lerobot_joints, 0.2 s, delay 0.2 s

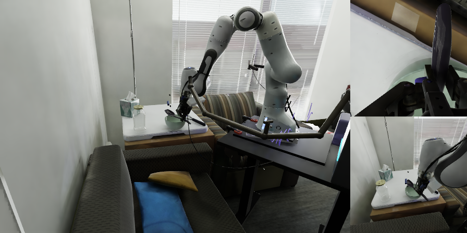R joints 40 27 -14 -136 8 168 26, 485 206 89, 14 -3 -99, 10 100 -2, 17. Camera -276 1161 584, 61 -70 -36, -75 -66 1
{"j1.pos": 40.3, "j2.pos": 27.3, "j3.pos": -13.6, "j4.pos": -135.8, "j5.pos": 8.1, "j6.pos": 167.9, "j7.pos": 25.9, "grip.pos": 20}

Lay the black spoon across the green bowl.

{"j1.pos": 38.6, "j2.pos": 29.4, "j3.pos": -12.2, "j4.pos": -133.6, "j5.pos": 8.9, "j6.pos": 170.0, "j7.pos": 25.5, "grip.pos": 0}
